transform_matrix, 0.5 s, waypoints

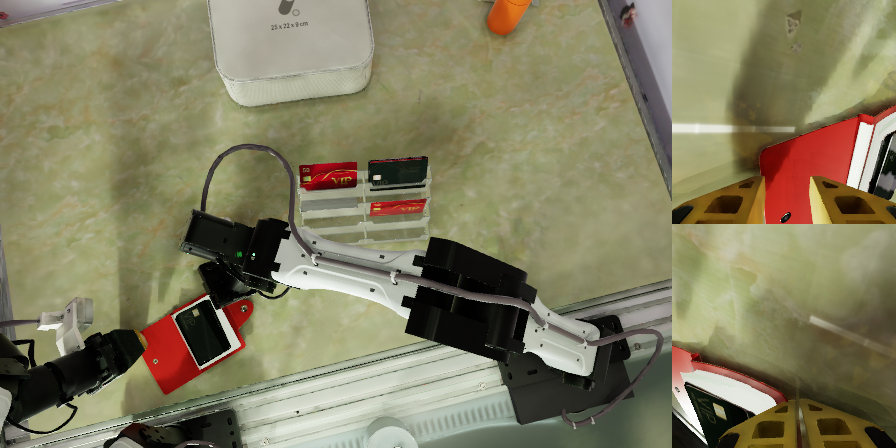R 212 190 12, -16 52 -84, 20 -82 -54, 0. L 160 335 20, 18 -52 -83, 26 -79 55, 22. Camera 144 17 808, 16 -4 -99, -23 -97 0
right matrix: 0.967 0.201 -0.159 0.212 0.255 -0.815 0.520 0.190 -0.025 -0.543 -0.839 0.012; gripper: 0.000
left matrix: 0.949 0.260 0.180 0.160 0.316 -0.791 -0.523 0.335 0.007 0.553 -0.833 0.020; gripper: 0.022

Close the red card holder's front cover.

right matrix: 0.965 0.196 -0.174 0.208 0.259 -0.822 0.507 0.189 -0.044 -0.535 -0.844 0.008
left matrix: 0.949 0.265 0.173 0.158 0.316 -0.788 -0.528 0.332 -0.003 0.555 -0.832 0.024
